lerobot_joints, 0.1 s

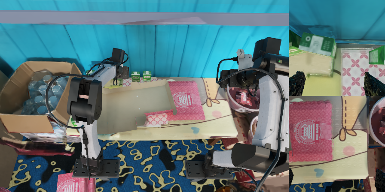R joints -14 77 99 -84 -5 -11, 277 -310 318, 47 -1 -88, -3 -100 0, 94. L joints -11 113 84 -26 -9 -9, 498 190 106, 58 4 -81, 2 -100 -4, 69. Camera -147 49 854, 55 -1 -83, 1 -100 1
{"right_j1.pos": -14.0, "right_j2.pos": 77.5, "right_j3.pos": 99.3, "right_j4.pos": -83.9, "right_j5.pos": -5.4, "right_j6.pos": -11.4, "right_grip.pos": 100, "left_j1.pos": -10.9, "left_j2.pos": 112.8, "left_j3.pos": 83.7, "left_j4.pos": -26.2, "left_j5.pos": -8.9, "left_j6.pos": -9.0, "left_grip.pos": 73}

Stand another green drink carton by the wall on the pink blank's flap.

{"right_j1.pos": -14.0, "right_j2.pos": 77.5, "right_j3.pos": 99.3, "right_j4.pos": -83.9, "right_j5.pos": -5.4, "right_j6.pos": -11.4, "right_grip.pos": 100, "left_j1.pos": -6.1, "left_j2.pos": 107.0, "left_j3.pos": 76.4, "left_j4.pos": -16.0, "left_j5.pos": -1.9, "left_j6.pos": -0.9, "left_grip.pos": 72}
